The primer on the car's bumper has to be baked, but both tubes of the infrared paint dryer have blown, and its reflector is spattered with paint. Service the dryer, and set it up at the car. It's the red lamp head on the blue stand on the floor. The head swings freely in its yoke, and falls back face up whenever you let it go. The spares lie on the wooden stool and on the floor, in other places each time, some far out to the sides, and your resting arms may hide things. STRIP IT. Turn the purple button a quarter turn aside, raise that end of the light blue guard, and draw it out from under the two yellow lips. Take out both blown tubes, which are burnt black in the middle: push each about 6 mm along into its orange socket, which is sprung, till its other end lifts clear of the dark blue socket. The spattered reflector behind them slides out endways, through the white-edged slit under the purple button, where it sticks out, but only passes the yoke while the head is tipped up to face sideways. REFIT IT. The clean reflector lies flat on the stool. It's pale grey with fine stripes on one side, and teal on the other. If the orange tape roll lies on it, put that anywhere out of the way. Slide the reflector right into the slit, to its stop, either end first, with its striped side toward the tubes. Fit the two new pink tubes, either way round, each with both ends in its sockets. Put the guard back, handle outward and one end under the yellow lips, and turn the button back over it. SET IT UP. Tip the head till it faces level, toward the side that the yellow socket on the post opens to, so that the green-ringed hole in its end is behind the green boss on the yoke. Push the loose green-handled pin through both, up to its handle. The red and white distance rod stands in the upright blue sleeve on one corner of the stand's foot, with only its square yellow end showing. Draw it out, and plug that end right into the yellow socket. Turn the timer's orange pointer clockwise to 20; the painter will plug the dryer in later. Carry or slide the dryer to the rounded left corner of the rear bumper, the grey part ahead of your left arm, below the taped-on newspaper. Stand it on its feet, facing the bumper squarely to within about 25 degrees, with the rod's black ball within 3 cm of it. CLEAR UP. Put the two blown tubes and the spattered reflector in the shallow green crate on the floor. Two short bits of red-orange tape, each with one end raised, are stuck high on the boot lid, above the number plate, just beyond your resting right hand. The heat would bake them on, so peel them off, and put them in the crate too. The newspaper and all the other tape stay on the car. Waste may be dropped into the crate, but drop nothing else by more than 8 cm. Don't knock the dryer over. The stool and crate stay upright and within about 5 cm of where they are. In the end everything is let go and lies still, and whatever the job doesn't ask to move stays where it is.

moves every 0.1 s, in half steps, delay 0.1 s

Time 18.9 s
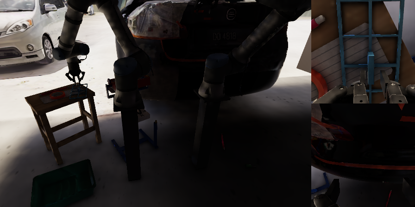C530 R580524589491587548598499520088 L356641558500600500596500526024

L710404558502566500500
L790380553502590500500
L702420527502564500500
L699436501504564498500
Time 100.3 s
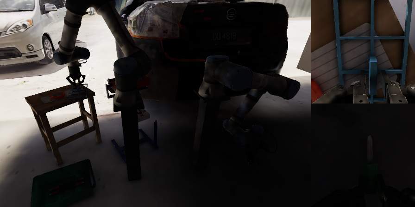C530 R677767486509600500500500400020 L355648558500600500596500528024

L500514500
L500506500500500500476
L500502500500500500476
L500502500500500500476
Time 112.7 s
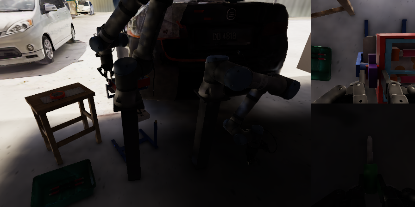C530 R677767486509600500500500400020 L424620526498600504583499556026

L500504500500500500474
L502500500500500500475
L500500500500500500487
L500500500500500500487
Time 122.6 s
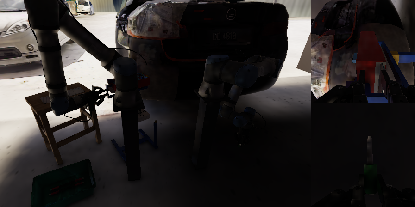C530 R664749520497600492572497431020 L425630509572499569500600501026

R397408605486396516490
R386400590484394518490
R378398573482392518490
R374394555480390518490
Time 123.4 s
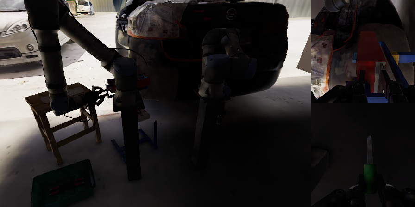C530 R625714541502594467587515548020 L425630509572499569500600501026

R412394472476398515490
R428400466473400513490
R443406460475406511490
R457412459475412509490
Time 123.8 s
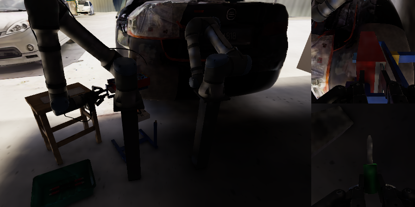C530 R609696536518589458540532586020 L425630509572499569500600501026

R471418457477422509490
R481426462477430507490
R490434467478438505490
R497444472482448502490
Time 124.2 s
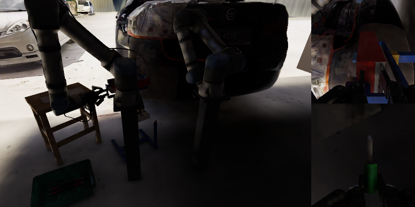C530 R604681529534584458495546589020 L425630509572499569500600501026

R499456478486458502490
R502468486490468501490
R501480492492480501490
R502490496496492500490
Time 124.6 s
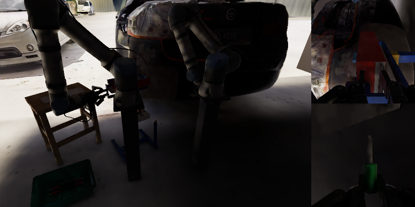C530 R604673525544581461472554579020 L425630509572499569500600501026

hold
hold
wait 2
R476506521507498507490
R411520579523494525490
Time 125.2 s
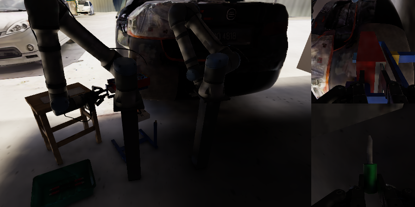C530 R604673525544581461471554579020 L425630509572499569500600501026

R311522655544488551490
R215494713563484575490
R290482649545488555490
R261438645546486563490
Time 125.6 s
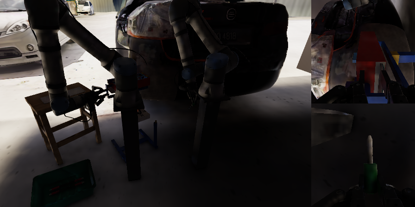C530 R570675551517598488453519586020 L425630509572499569500600501026

R232388640549484571490
R259394623544486563490
R293372587537486556490
R324370561532486551490
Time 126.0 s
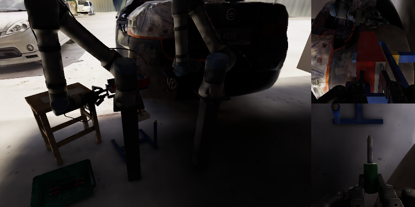C530 R529659573479597514447477582020 L425630509572499569500600501026

R320360559532486553490
R420432521515494524490
R478482505503498506490
hold
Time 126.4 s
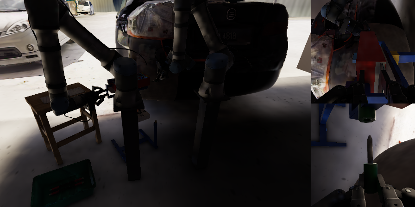C530 R505640581455586526451452573020 L425630509572499569500600501026

hold
hold
hold
L507500505500500500540
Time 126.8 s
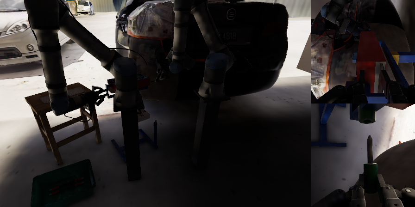C530 R505641581455586525451453573020 L425630509572499569500600501026

L513500511500500500540
L518500514500500502540
L516500514502500502540
L518500518502500502531
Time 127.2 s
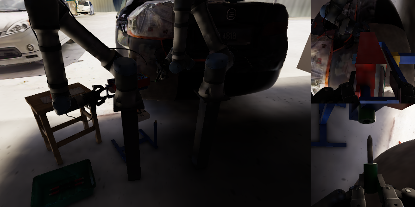C530 R505640581455586525451453573020 L427630510572499569500600501057

L521500522500502502519
L518500520500502500506
L516498520
L517498522
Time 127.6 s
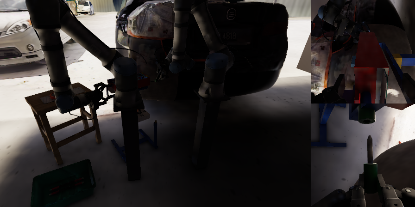C530 R505640581455586525451453573020 L430630514573500568499600502082

L521498528
L519500528
L519500526
L519500526
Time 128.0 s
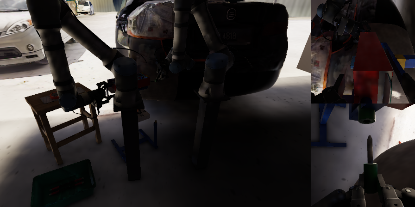C530 R505640581455586525450453573020 L434630518573499568499600502082

L521500526
L514500518
L507500507500498502460
L500500500500498500460
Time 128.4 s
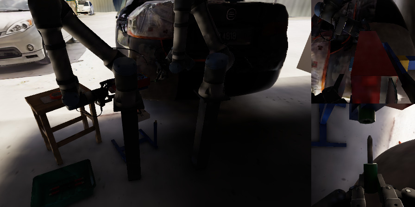C530 R505640581455586525450453573020 L437630522573499568499600502082

L500498500500500500460
L498500500500500500460
L500500500500500500460
L500500500500500500460
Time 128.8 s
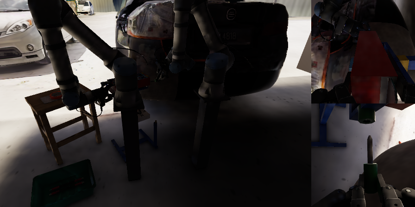C530 R505640581455586525450453573020 L437630522573499569499600502061

L500500500500500500460
hold
hold
hold
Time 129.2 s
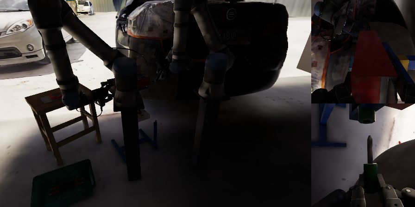C530 R505640581455586525450453573020 L437630522573499569499600502061

hold
L500494500485500492490
L500486498472500481490
L500482498461500474490
L500482498463500474490
L500482500461500474490
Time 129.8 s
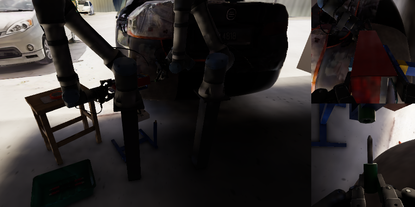C530 R505640581455586525450453573020 L437628522573503569510598485061

L500482500461500474490
L500482502461500474490
L498482502461500476490
L498484504461502474490
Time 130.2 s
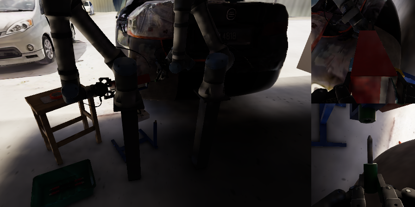C530 R505640581455586525450453573020 L437625522574508567527587460061

L497484506461502474490
L497484506463500474490
L495484509461500476490
L493486509461500474490
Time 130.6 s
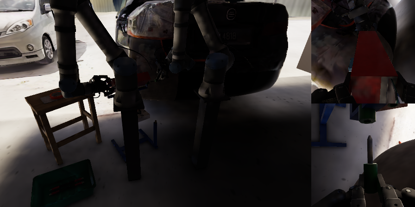C530 R505640581455586525450453573020 L436622523575512565539570441061

L493486509461500474490
L493488509461500474490
L493488509461500476490
L491490511461500474490
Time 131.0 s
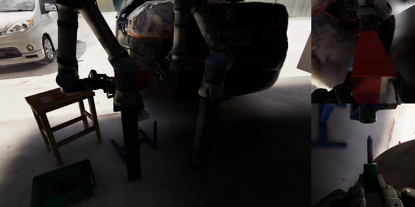C530 R505640581455586525450453573020 L435619525577515562548550428061

L491490511461500474490
L493492511469500479490
L495496507478500486490
L496498504487500491490
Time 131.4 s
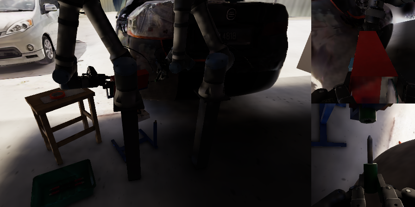C530 R505640581455586525450453573020 L434618527580517558553526419061

L496498504487500491490
L496498504489502493490
L496498504487500493490
L498500502491500495490
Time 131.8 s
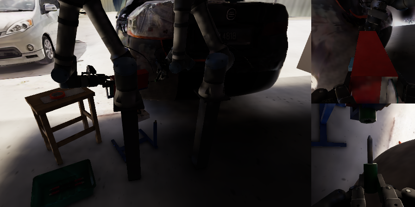C530 R505640581455586525450453573020 L434617527581517557554517418061

L498500502491500495490
L498500504491500495490
L496498504489500493490
L496498504489500491490
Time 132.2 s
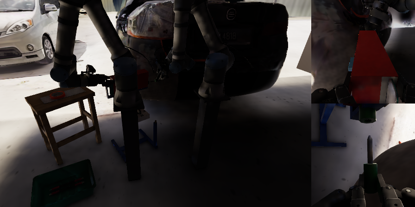C530 R505640581455586525450453573020 L433617528581517556555510417061

L496498504489500491490
L496498504487500491490
L498500504489500493490
L498500502494500497490
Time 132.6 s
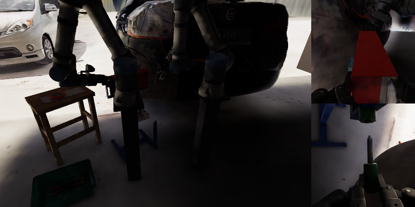C530 R505640581455586525450453573020 L433617529582517554555500417061

hold
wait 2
R495500495
R489502489
R484502486
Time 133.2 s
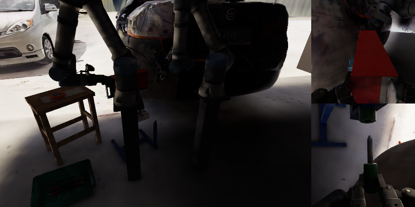C530 R505640581455586526451453573020 L433617529582517554555499417061

R486504486
R489504489
R491504491
R491502493
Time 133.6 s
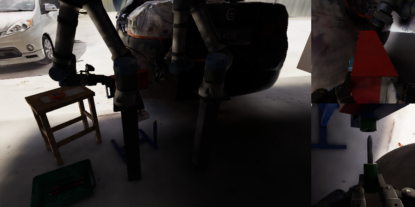C530 R502641579455586526451452573020 L433617529582517554555499417061

R491502493
R491502493
R491502493
R491502493
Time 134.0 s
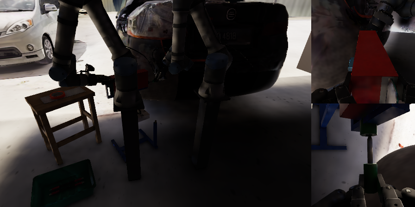C530 R501641578455586526451452573020 L433617529582517554555499417061

R491502491
R489502491
R487502489
R485500490
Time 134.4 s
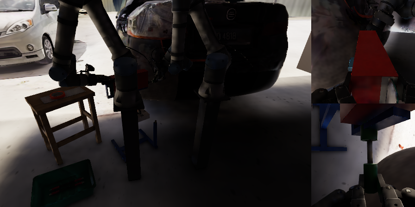C530 R499641577455586526451452573020 L433617529582517554555499417061

R485500490
R485500490
R482500488
R482500488
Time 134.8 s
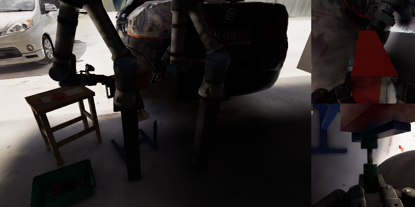C530 R497641575455586526451453573020 L433617529582517554555499417061

R482500488
R485500490
R485500490
R487500491
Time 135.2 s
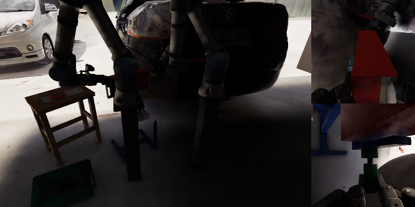C530 R494641573455586526451453573020 L433617529582517554555499417061

R489500493
R493500495
R494500497
R496500496
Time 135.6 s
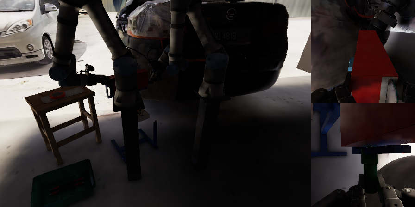C530 R492641572456586526451453573020 L433617529582517554555499417061

R496500496
R496500496
R496500496
R496500496498498500517
R496500496498498500517
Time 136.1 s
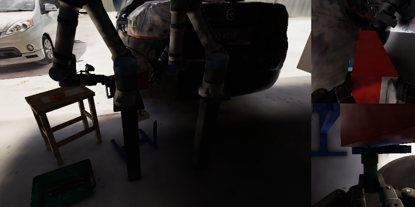C530 R492641572456586526451453573020 L433617529582517554555499417061

R496500496498498500517
R500500500500500500509
hold
hold
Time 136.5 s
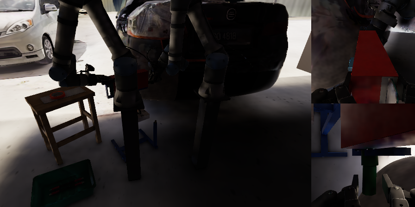C530 R492641572455586525450453573037 L433617529582517554555499417061

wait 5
R504488498
R507478495
R511468493
R511470493
R511468493
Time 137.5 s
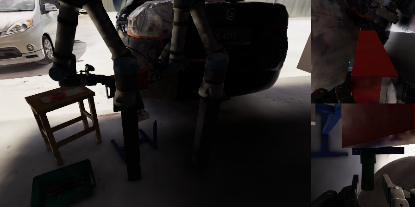C530 R493637571455586525450453573037 L433617529582517554555499417061

R511470495
R509474495
R511476495
R511474495
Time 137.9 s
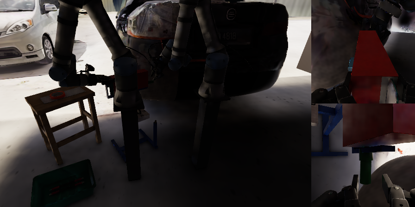C530 R495632570455586525450453573037 L433617529582517554555499417061

R513468494
R511468495
R511468493
R511470493
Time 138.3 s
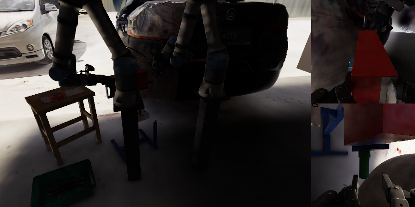C530 R497627569455586525450453573037 L433617529582517554555499417061

R509474495
R506486497
R502496500
hold
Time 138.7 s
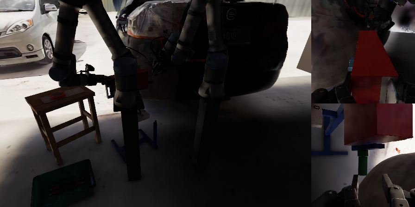C530 R498623568455586525450453573037 L433617529582517554555499417061

hold
L500500500500500500523
L500500500500500500523
L500500500500500500523
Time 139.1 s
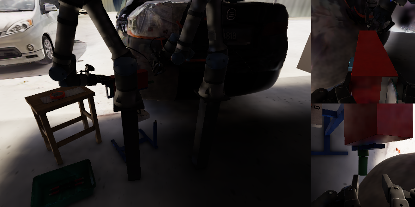C530 R498623568455586525450453573037 L433617529582517554555499417064

L500500500500500500518
L500500500500500500505
hold
hold
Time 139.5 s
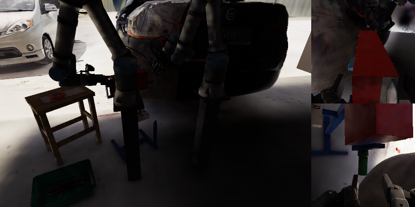C530 R498623568455586525450453573037 L433617529582517554555499417084

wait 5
L498490498
L493478495
L489468493
L489468493
L489472495
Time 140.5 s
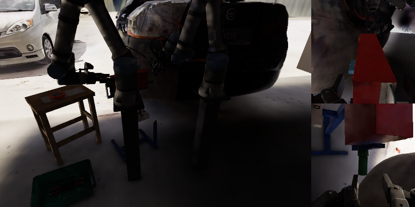C530 R498623568455586525450453573037 L432613528582517554555499417084

L489472493
L489470493
L489468491
L489468493
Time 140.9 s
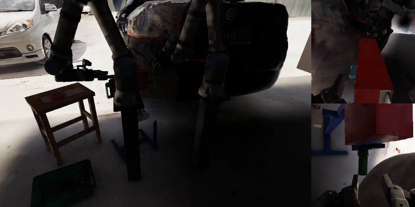C530 R498623568455586525450453573037 L430608527582517554555499417084

L489472493
L494482497
L498494498
hold
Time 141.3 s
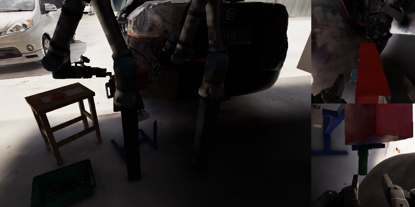C530 R498623568455586525450453573037 L429603526582517554555499417084

hold
L502500498498502504500
L507504493491506513500
L515508488479510527500
L518512482468514540500
L516514478462514553500
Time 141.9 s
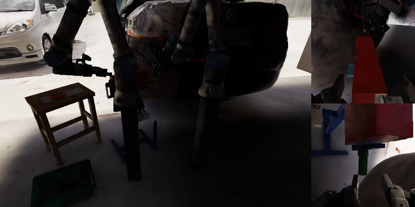C530 R498623568455586525450453573037 L430605525581534548551497414084

L507516473459512561500
L495514472458506569500
L483508472458500571500
L473500473462494571500
